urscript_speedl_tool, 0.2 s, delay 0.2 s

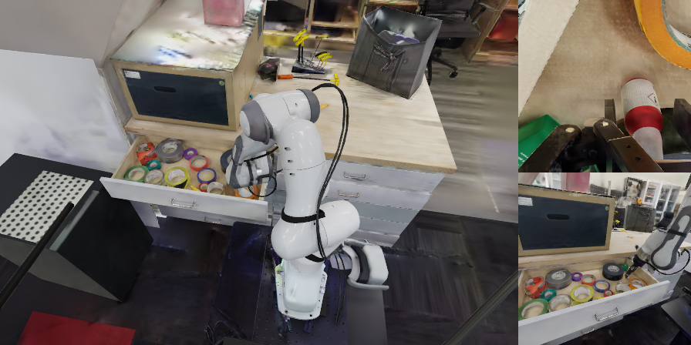R -50 1089 879, -12 94 32, -94 0 -34, 44. Camera 973, 0 77 63, 100 0 0

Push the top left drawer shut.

speedl(in_tool([-0.019, 0.004, -0.132, -0.02, 0.38, 0.01]), a=5)
rq_move(122)
